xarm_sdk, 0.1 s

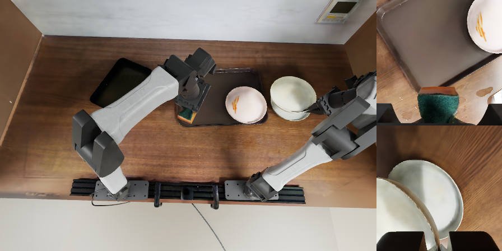R 305 -489 94, 30 17 -94, -78 -52 -34, 3. L 270 -11 174, 25 -20 -95, -47 -88 6, 39. Camera -31 1 808, 35 -1 -94, 0 -100 1
right.set_servo_cartesian([304.5, -488.7, 93.6, -160.1, -1.2, -56.9])
right.set_gripper_position(31)
left.set_servo_cartesian([270.3, -10.6, 174.4, 176.4, -18.1, -26.9])
left.set_gripper_position(451)

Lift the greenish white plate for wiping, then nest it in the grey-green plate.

right.set_servo_cartesian([301.3, -520.4, 63.3, -160.7, 0.1, -55.9])
right.set_gripper_position(0)
left.set_servo_cartesian([270.2, -10.6, 174.4, 176.3, -18.1, -26.8])
left.set_gripper_position(409)
